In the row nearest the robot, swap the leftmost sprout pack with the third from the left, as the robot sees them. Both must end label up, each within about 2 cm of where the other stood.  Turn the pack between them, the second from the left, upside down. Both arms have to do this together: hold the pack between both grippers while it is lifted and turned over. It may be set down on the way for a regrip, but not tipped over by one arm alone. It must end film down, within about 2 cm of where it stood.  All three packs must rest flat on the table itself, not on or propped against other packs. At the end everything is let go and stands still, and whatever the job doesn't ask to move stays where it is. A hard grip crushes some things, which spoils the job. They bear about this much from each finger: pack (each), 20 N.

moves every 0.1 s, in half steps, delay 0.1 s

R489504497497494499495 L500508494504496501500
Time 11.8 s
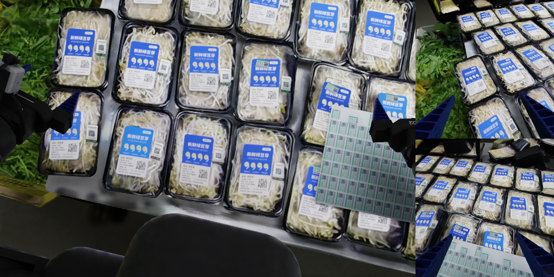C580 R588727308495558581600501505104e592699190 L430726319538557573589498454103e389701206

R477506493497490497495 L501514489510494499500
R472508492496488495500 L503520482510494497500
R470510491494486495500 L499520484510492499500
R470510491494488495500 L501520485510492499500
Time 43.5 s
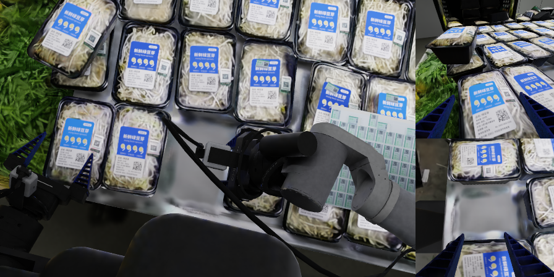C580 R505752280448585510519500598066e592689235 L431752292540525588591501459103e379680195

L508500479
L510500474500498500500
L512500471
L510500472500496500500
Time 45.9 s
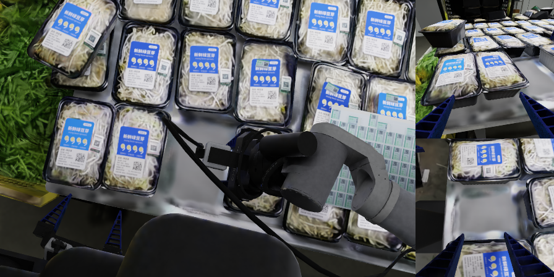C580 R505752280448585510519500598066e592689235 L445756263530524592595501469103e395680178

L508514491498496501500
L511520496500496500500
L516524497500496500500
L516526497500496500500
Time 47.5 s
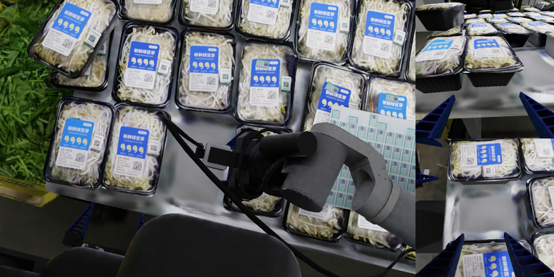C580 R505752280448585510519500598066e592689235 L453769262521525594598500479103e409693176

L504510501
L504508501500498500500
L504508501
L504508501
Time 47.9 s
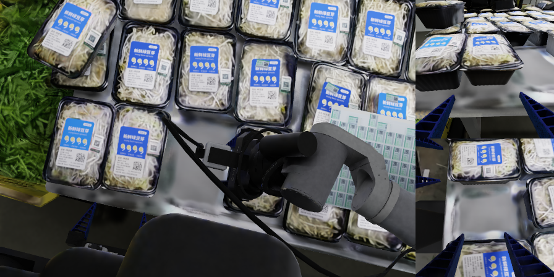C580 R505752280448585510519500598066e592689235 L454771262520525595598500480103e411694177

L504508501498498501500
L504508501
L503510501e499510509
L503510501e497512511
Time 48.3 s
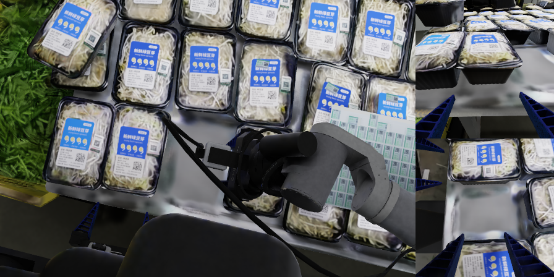C580 R505752280448585510519500598066e592689235 L454773262518526595598501481103e412696177

L505508503500498500500
L503508501
L502504499
hold
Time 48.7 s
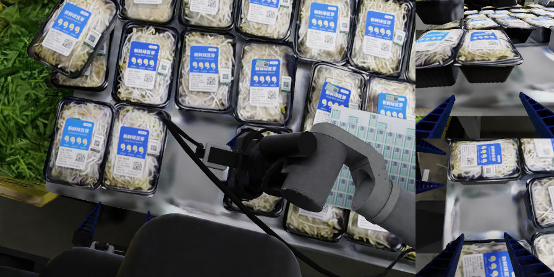C580 R505752280448585510519500598066e592689235 L455774263518526595598501481103e412697178

hold
hold
L502504512
L505506522
L505504530
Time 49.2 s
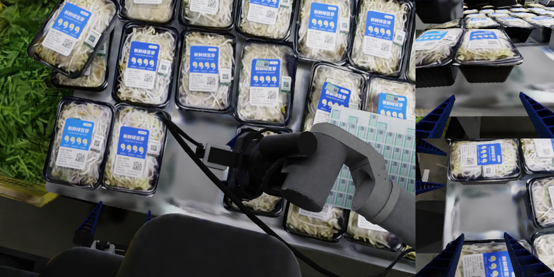C580 R505752280448585510519500598066e592689235 L456775264518526595598501481103e413698179

L505504530
L506502532e493514517
L506500532e491514518
L510498530
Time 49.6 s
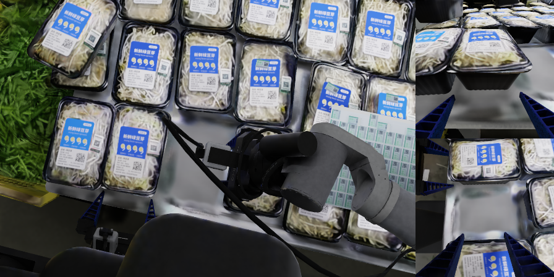C580 R505752280448585510519500598066e592689235 L457776271518526595598501482103e413701181

L507498529
L503498522
L502498520
L503500524
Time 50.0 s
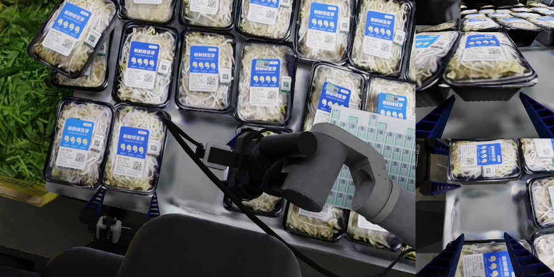C580 R505752280448585510519500598066e592689235 L458776275518527595598501481103e413703183

L502500527e495512516
L502500525e492510515
L504498520
L504498518
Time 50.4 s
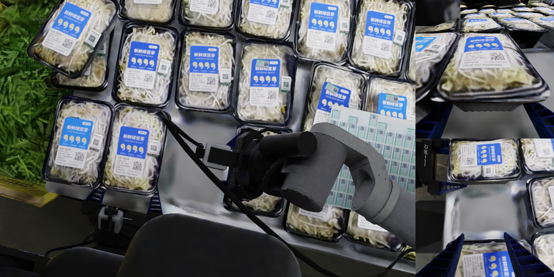C580 R505752280448585510519500598066e592689235 L459776279518527595598501481103e413705186

L504498518
L503498516
L500498515
L500500515
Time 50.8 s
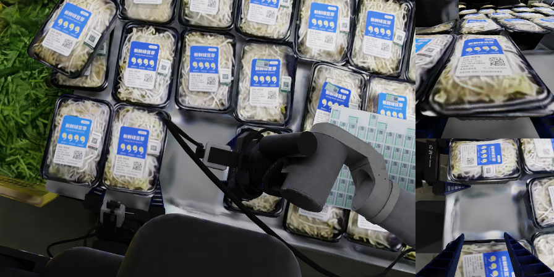C580 R505752280448585510519500598066e592689235 L460776282518526595598501481103e414706186

L500498513
L502500512
L500500513
L500498513
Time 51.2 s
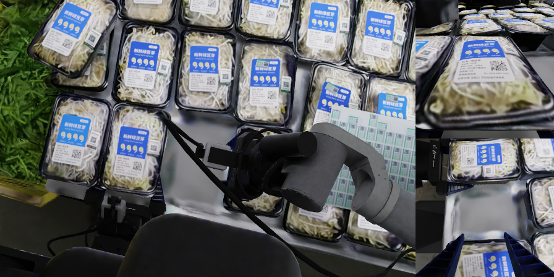C580 R505752280448585510519500598066e592689235 L460776284518526595598501481103e414706187

L499500511
L501498510
L501500510
L501500510
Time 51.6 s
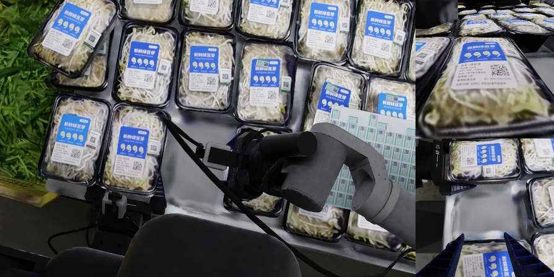C580 R505752280448585510519500598066e592689235 L460776286518526595598500481103e415707188

L500500513
L499500511e495504510
L499498509
L501498504502502499495
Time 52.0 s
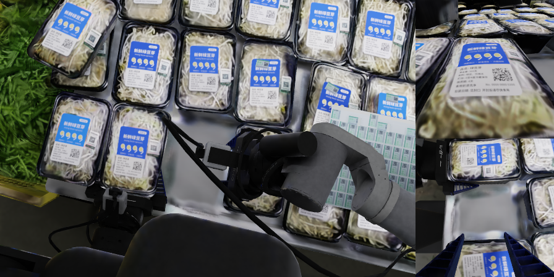C580 R505752280448585510519500598066e592689235 L460776287517526595598501482103e415708189

L501498502500502500495
L500500500500502500490
L500500500500500500490
L498500501500500500495
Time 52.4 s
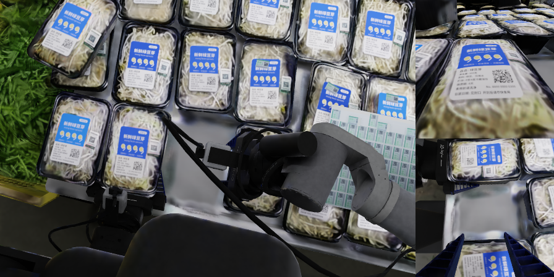C580 R505752280448585510519500598066e592689235 L461776288518526595598500481099e414708189

L500500500500500500495
L500500500500500500495
L500500500500500500505
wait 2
L509482489510506497500
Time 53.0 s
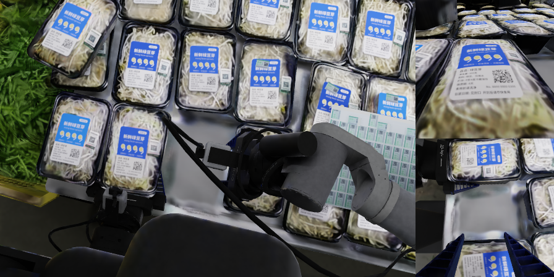C580 R505752280448585510519500598066e592689235 L461776288518526595598500481099e413708190

L519466479518514496500
L522450478520518496500
L519436481517516495500
L513414489513514496500
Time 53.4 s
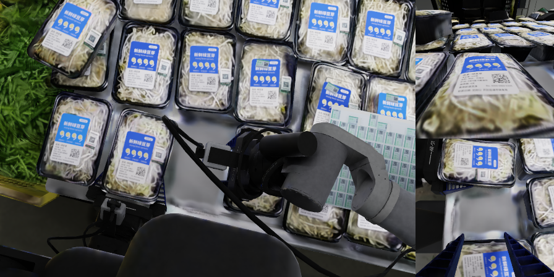C580 R505752280448585510519500598066e592689235 L464767284529514595596500471100e407705191

L507398496510512497500
L503430501506506498500
L501474502
hold
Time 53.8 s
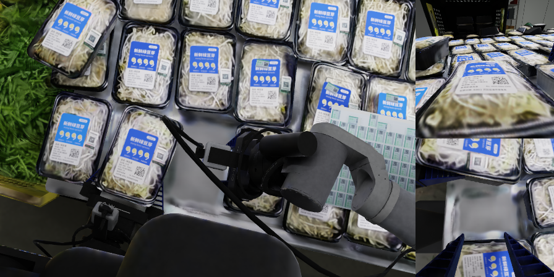C580 R505752280448585510519500598066e592689235 L465755283534510593594501465100e400700189

L501496502
L501496502
L499496503
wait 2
L502464525504504499500
L504430547504510499500
L503442547504508499500
L501474535
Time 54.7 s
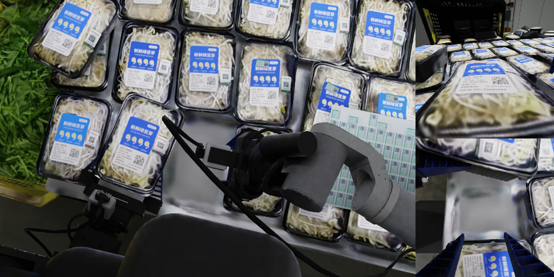C580 R505752280448585510519500598066e592689235 L465745290538508592592501462100e398699190

L503494529502504499500
L503490530
L503492530e513510500
L503492530500504500500e516510497
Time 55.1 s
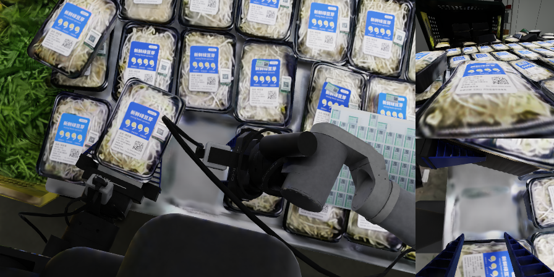C580 R505752280448585510519500598066e592689235 L466745295540508591592501460100e398700192

L500492532
L500492525
L502492527
L503496529502502499500
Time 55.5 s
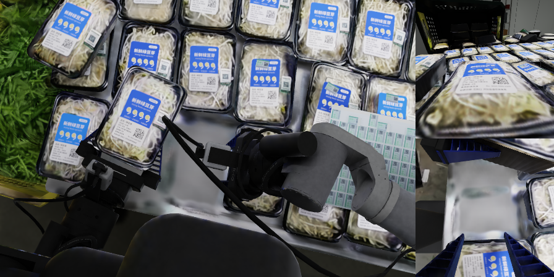C580 R505752280448585510519500598066e592689235 L466743301541508591591500459099e400703193

L501498531
L503502529500504500500
L503500530
L501498531
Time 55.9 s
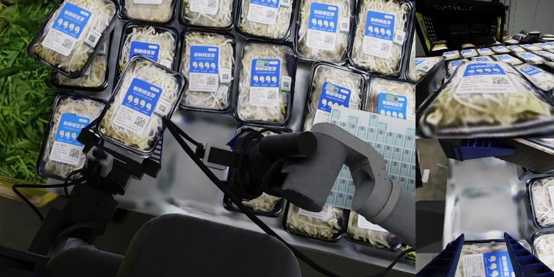C580 R505752280448585510519500598066e592689235 L467743307543507590590500457099e400705196

L501498531
L502500527500502500500
L502500527
L501502529500504500500
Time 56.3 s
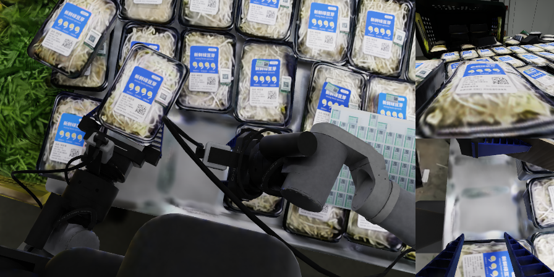C580 R505752280448585510519500598066e592689235 L467743312544507590590500456099e401708199

L501500531
L501500531e509514520
L501500531
L502500533501502502500
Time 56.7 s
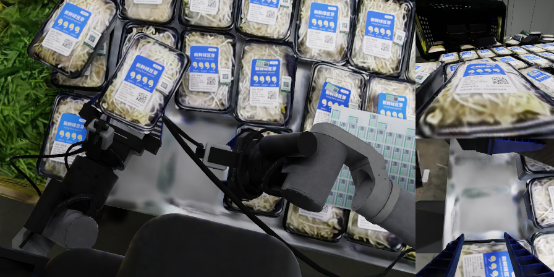C580 R505752280448585510519500598066e592689235 L467743318545507589589500455099e402710203

L502500533
L501500523
L502502520500502500500
L502504525
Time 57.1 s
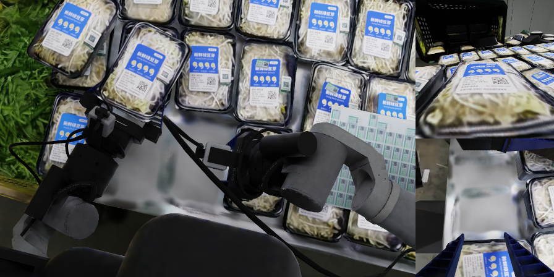C580 R505752280448585510519500598066e592689235 L468743323546508588589501454099e403712208

L501502531498504501500
L501504531
L501502531
L501504531498502501500
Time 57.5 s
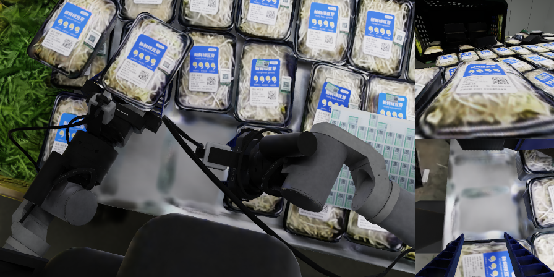C580 R505752280448585510519500598066e592689235 L468744329548509587588501452099e403714212

L500502521
L499506517499502503500
L502514518497504503500
L500514521495504504500
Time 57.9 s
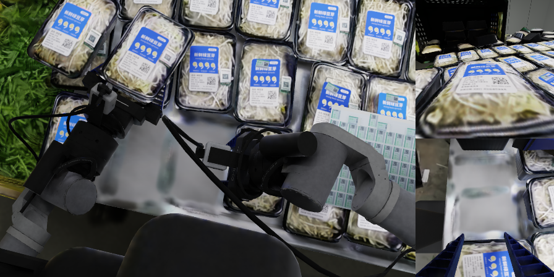C580 R505752280448585510519500598066e592689235 L469746333549511586587501450099e403715216

L502512518495504504500
L500510519
L500510513496502501500
L499514504495502504500
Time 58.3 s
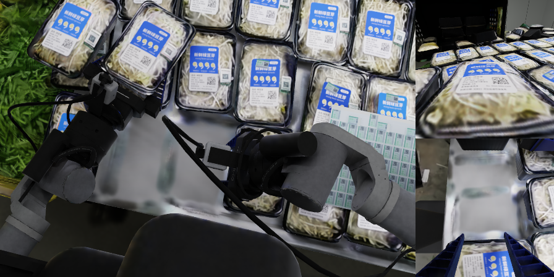C580 R505752280448585510519500598066e592689235 L469748336551514585586501449099e403715220

L501516502495502504500
L500516500494502502500
L500516500494502502500
L500516500495502504500
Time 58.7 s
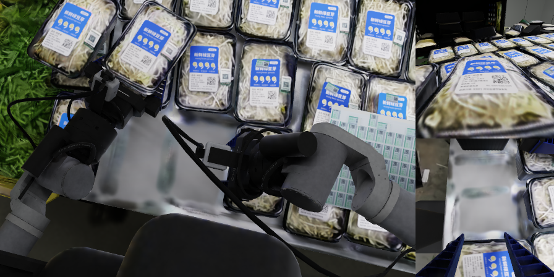C580 R505752280448585510519500598066e592689235 L469750336551517584585501448099e404716220

L500516500
L498516501496502501500
L499516498494502502500
L499514498495502504500
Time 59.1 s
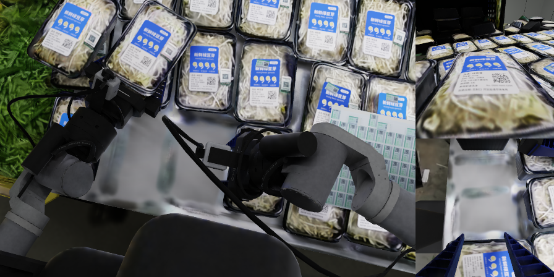C580 R505752280448585510519500598066e592689235 L469752336552520583585500447099e404716221

L499512498
L499514498495500504500
L500516500495500504500
L498514501494500502500e504502501
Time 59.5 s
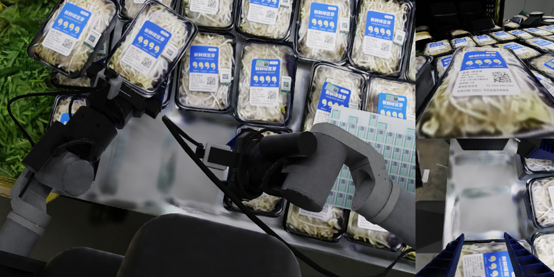C580 R505752280448585510519500598066e592689235 L469754336552523582584501446099e406717220

L497514499495502504500
L497514499
L500510500
L500506500e506502498
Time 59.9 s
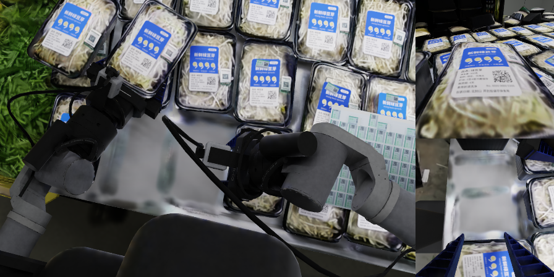C580 R505752280448585510519500598066e592689235 L469756336552525582584501446099e406717220

L499504498498500501514
L499504498497500499505
L499504498
L500504500
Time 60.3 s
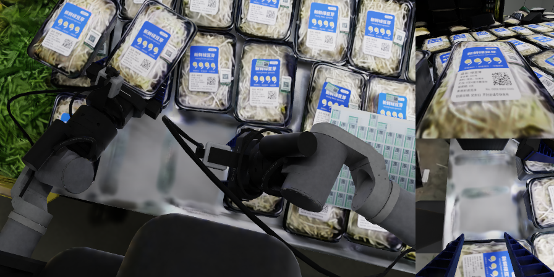C580 R505752280448585510519500598066e592689235 L469756336552525581584501446103e407717220

hold
hold
hold
hold
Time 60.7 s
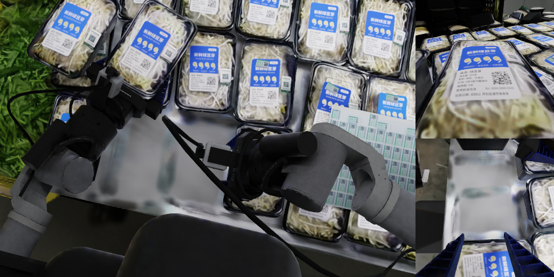C580 R505752280448585510519500598066e592689235 L469756336552526581584500446103e406717220

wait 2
L493500490
L487498479
L485498473e487490473
L485496473
L481496474
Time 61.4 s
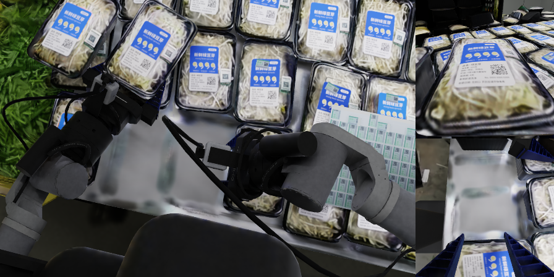C580 R505752280448585510519500598066e592689235 L466755332552526581584500446103e404715217

L483496474
L492498482
L492498482
L489496478
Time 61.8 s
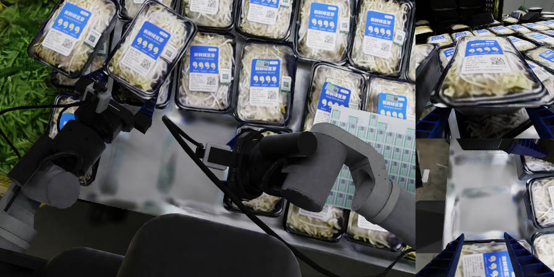C580 R505752280448585510519500598066e592689235 L463755328552525581584500446103e399712214

L485498473
L485498473
L485498471
L487498473
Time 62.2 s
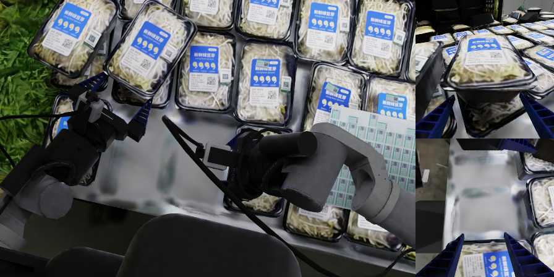C580 R505752280448585510519500598066e592689235 L460754323552525581584501446103e395708212

L492498482e493490485
L488498487e489488491
L479498488e480482496
L475500487501498502500
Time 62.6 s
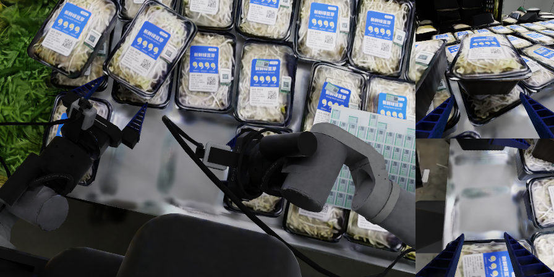C580 R505752280448585510519500598066e592689235 L457754320552525581584500446103e390704211

L475500487
L473498488e464468512
L473498488e459464517
L484502488
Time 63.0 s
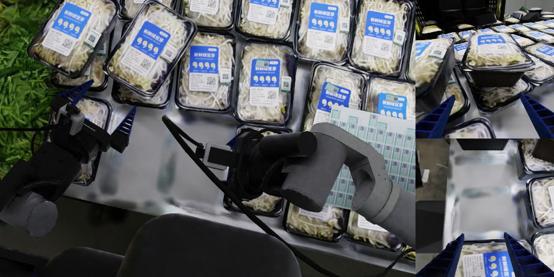C580 R505752280448585510519500598066e592689235 L451753318551525582585501447103e385700212

L484502495
L477502501498498501500
L472504505
L470504505e478476522
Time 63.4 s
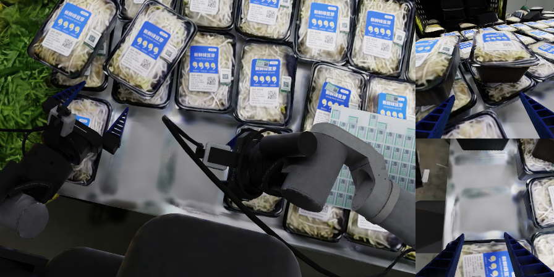C580 R505752280448585510519500598066e592689235 L447753318550526582585501448103e381696214

L470504505
L472502505500498500500
L472502505
L482502502
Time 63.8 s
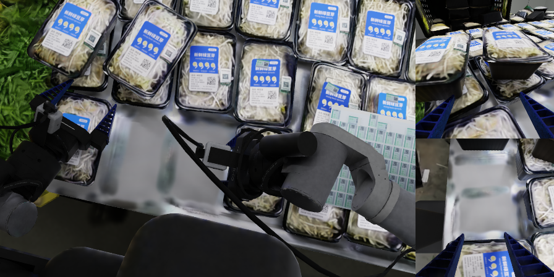C580 R505752280448585510519500598066e592689235 L441754320549526583586500449103e377692218

L482502502
L478502503
L472504505
L472504505500498500500
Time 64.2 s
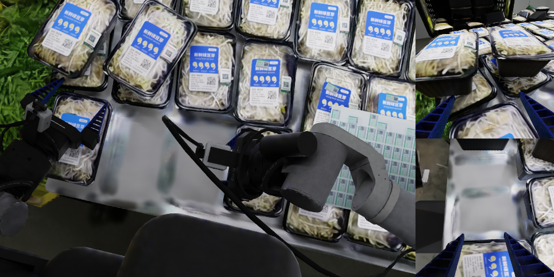C580 R505752280448585510519500598066e592689235 L436754321549526583586500449103e375688221

L472502505
L472502505
L475502506
L482502504
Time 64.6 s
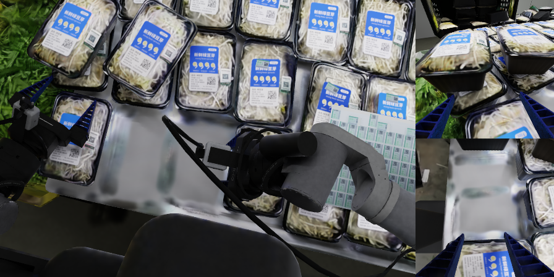C580 R505752280448585510519500598066e592689235 L430754322548526584586500450103e373686223

L484502503501498502500
L482502502
L480502502
L484502501
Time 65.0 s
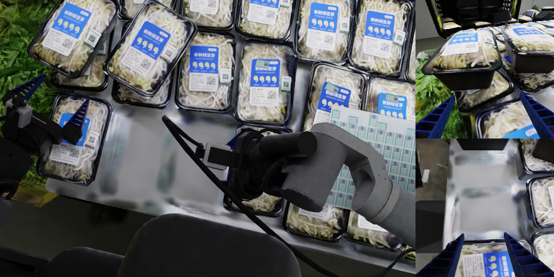C580 R505752280448585510519500598066e592689235 L427754323547526584587501451103e372684225

L486500502
L488500502
L488502502
L490502501500498500500
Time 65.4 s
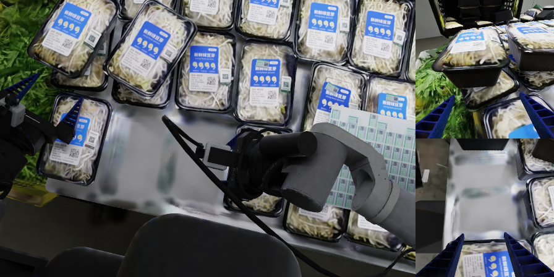C580 R505752280448585510519500598066e592689235 L424754323547526584587501451103e372683226

L492502501
L492500501
L489500499
L489502499
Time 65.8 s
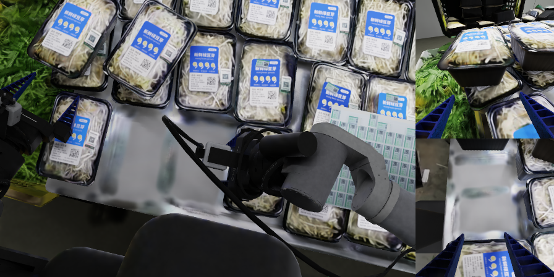C580 R505752280448585510519500598066e592689235 L422754324547526585588501452103e372682226

L492502501
L492502501
L492500501
L490502501
